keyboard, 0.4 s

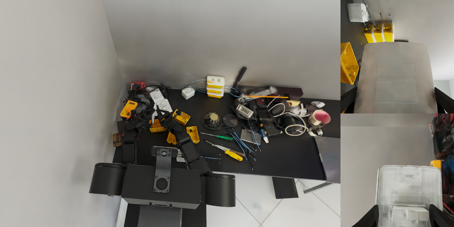R -65 1040 662, -71 -4 70, 0 100 5, 54. L -93 1046 657, 77 -1 64, -1 -100 0, 80. Camera 1221, 1 85 53, 100 -1 0

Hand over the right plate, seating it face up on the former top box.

R> d31 r2 s27 L> s1 x15
